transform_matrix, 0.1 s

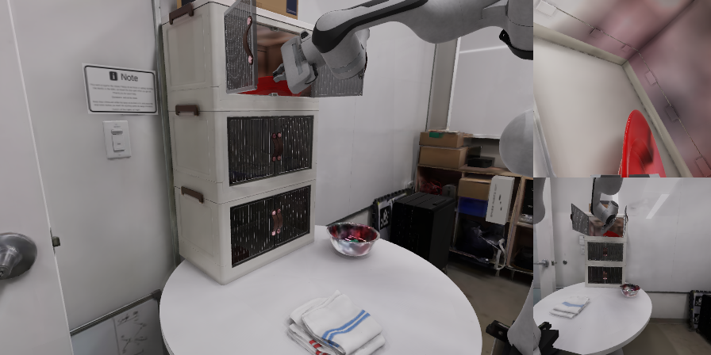R 728 -77 640, 81 38 -44, 57 -40 71, 4. Camera 42 605 532, 71 -66 -23, -68 -73 -1
matrix: -0.091 0.572 0.815 0.728 0.833 -0.404 0.377 -0.077 0.545 0.713 -0.440 0.640; gripper: 0.004

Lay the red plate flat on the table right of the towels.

matrix: -0.149 0.556 0.818 0.696 0.859 -0.337 0.386 -0.078 0.490 0.760 -0.427 0.656; gripper: 0.000
